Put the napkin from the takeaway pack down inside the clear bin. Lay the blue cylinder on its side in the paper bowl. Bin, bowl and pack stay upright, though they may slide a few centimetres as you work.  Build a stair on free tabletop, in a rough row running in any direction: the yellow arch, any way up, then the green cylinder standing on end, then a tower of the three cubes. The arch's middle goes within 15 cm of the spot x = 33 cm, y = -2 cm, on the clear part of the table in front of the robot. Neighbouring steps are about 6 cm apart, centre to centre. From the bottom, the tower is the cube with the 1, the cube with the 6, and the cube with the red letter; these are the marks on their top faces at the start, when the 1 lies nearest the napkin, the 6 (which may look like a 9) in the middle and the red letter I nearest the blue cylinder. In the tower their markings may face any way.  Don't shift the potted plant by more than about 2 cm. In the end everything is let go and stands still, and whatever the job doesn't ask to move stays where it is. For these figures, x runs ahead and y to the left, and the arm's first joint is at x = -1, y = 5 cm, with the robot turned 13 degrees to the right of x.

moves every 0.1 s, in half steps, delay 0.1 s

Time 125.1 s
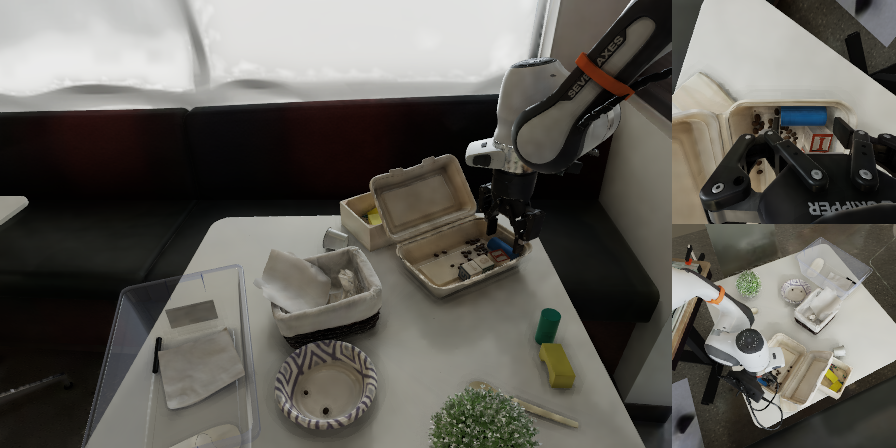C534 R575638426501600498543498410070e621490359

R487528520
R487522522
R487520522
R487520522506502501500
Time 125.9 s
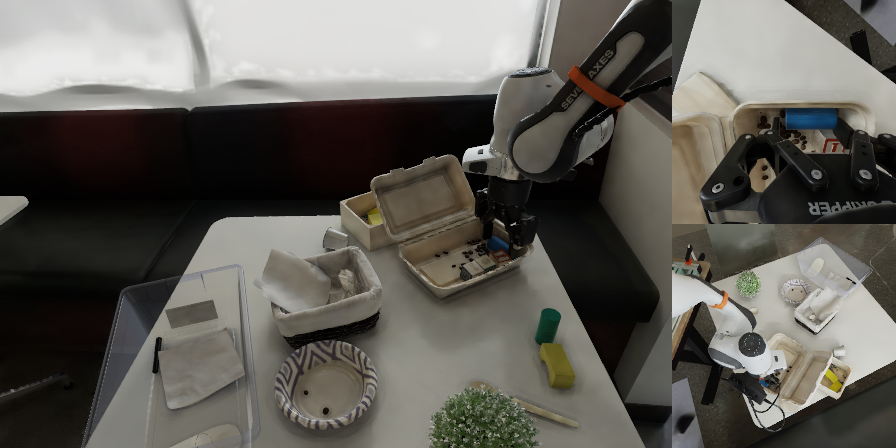C534 R573642428500600499543500410070e620493362

R500496502
R502494500
R502494498
R502494498
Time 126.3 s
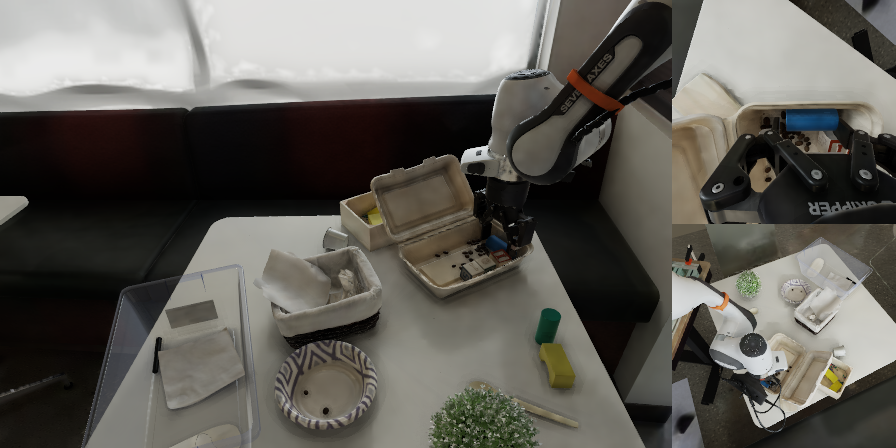C534 R573642429500600500542500409070e620494362

R501496496
R501496496
R501496496
R501496496
R501496496
R501496496
R501496496
R501496496
R503496495
R503498495
R503498495
R501500496
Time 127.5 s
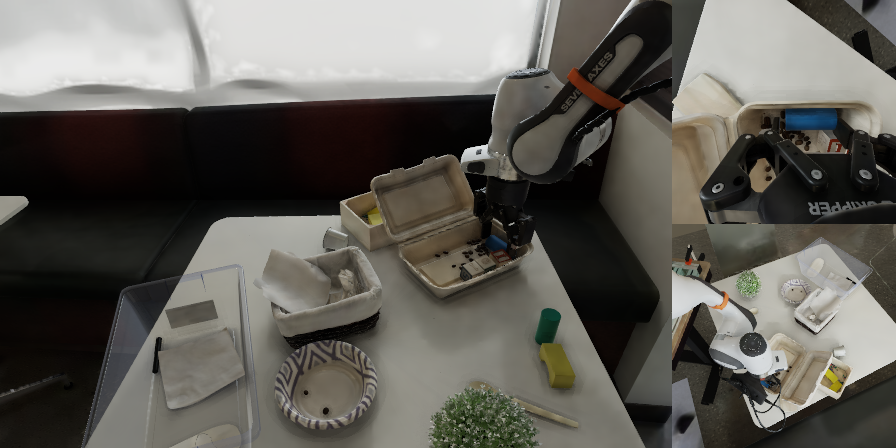C534 R573641428500600500542500409070e620493362

hold
hold
hold
hold
R500500502500500500460
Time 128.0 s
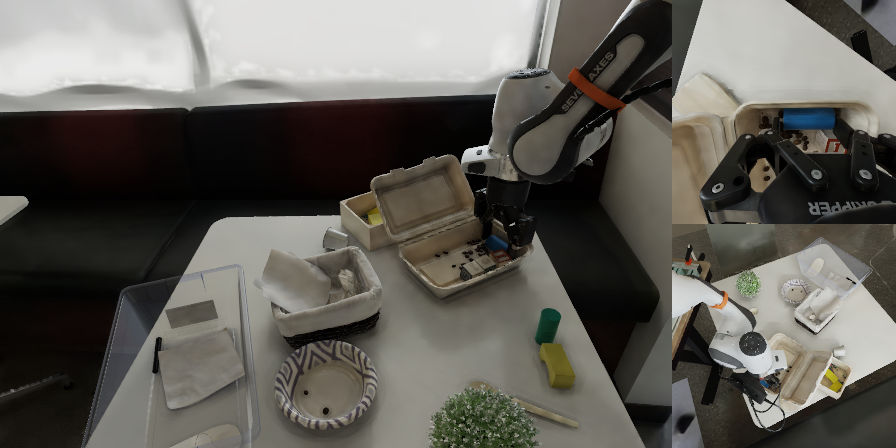C534 R573641428500600500542500409070e620493362

R500500502500500500460
R500498502500500500460
R500500502500500500460
R500500500500500500460
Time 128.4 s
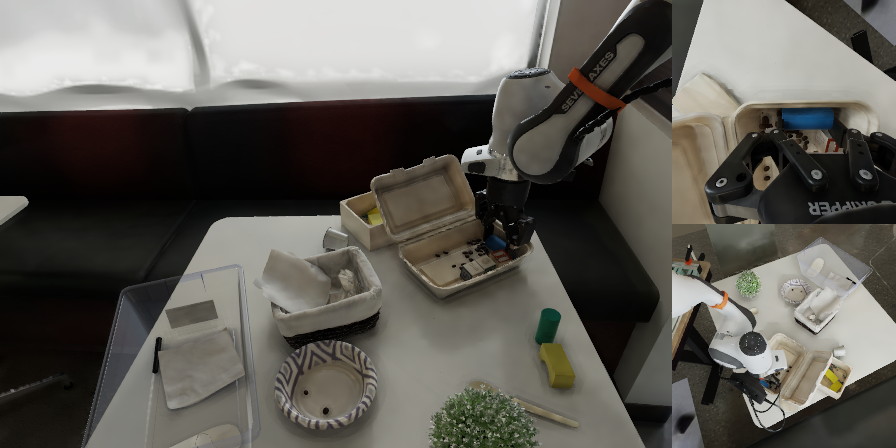C534 R573641428500600500542500409060e620493362

R500498500500500500460
R500454500
R500408500
R485376484498506500490
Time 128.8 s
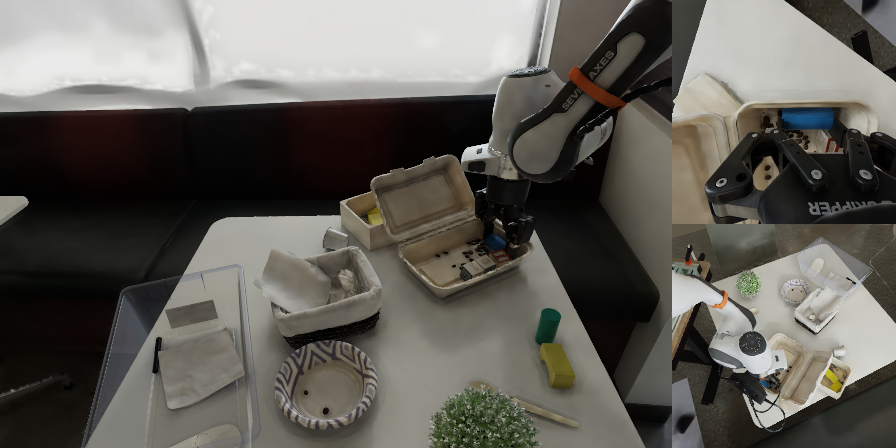C534 R573638429500600501542501409060e620490359

R472358464496514501490
R454390438496522501490
R439430420496528501490
R432466411494532501490
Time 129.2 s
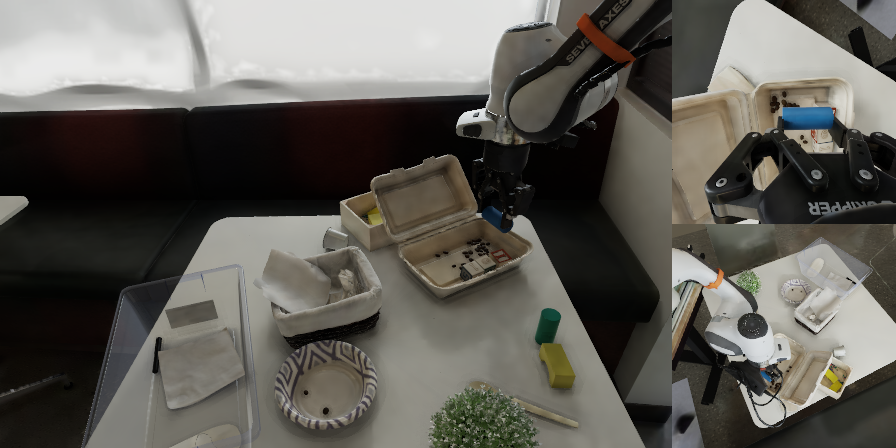C534 R567621426500600503534502406060e620482352

R451490430494524501490
R448496437494526501490
R445494442496528503490
R434492437496534503490
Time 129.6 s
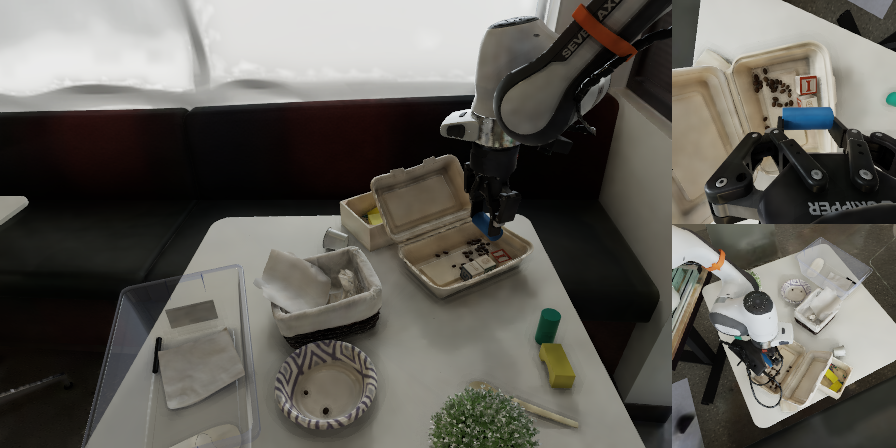C534 R560620416501600501522501402060e616478347

R446492451498524502490
R442490448498526502490
R439490446498528502490
R432490439499534504490
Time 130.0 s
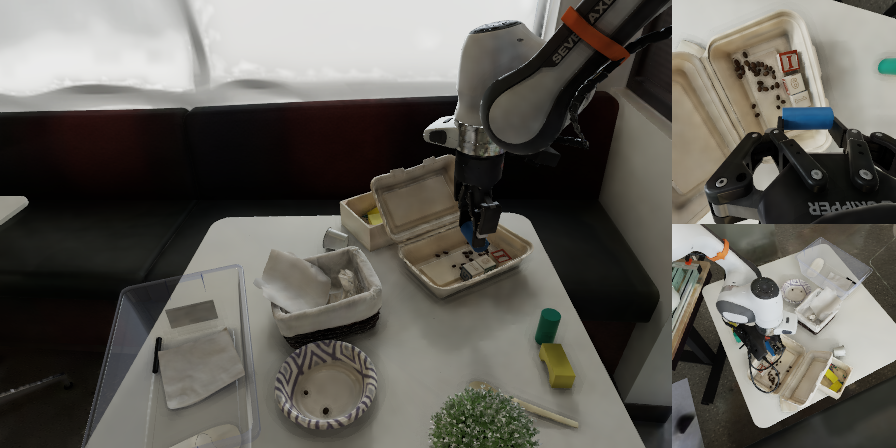C534 R551619408502600500509500400060e612477344

R446492453499526504490
R444492452499526504490
R442492450500528502490
R433492443500532502490e461492469
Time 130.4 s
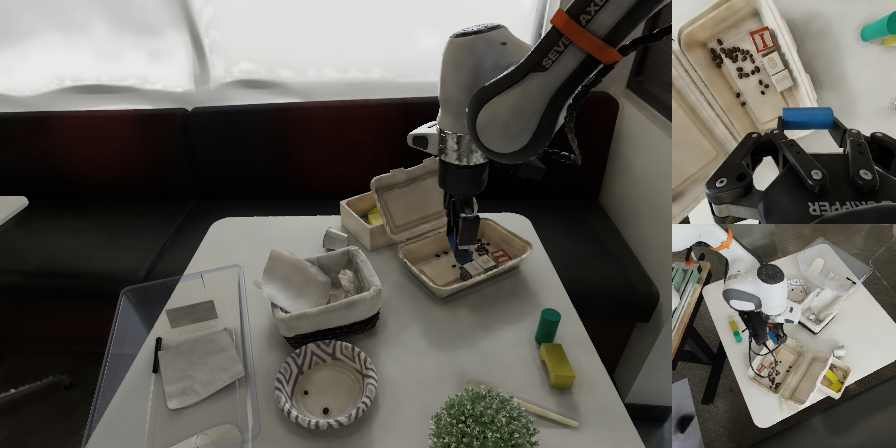C534 R543618400502600500496500400060e608476342

R446494453501524504490
R442492450499526504490
R440492448499530504490
R433492443499534504490
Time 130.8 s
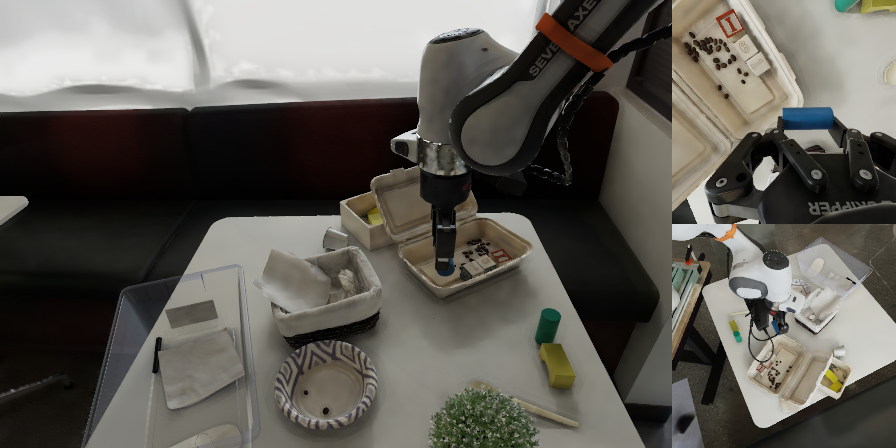C534 R535618393502600500485501401060e604475339

R447494457498524502490
R443494454498526502490
R440494452498528502490
R431494446498534502490
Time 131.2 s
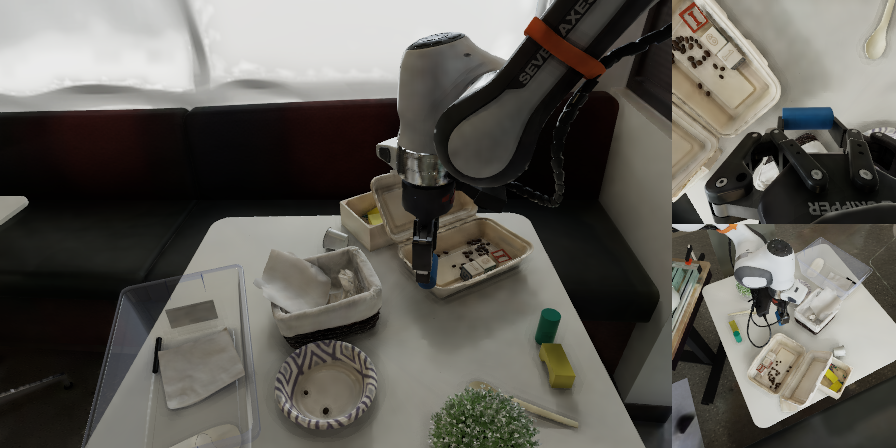C534 R527617385501600501470501405060e600475336

R443494458498524502490
R437492457498526502490
R433492455498528502490
R424492449498534502490
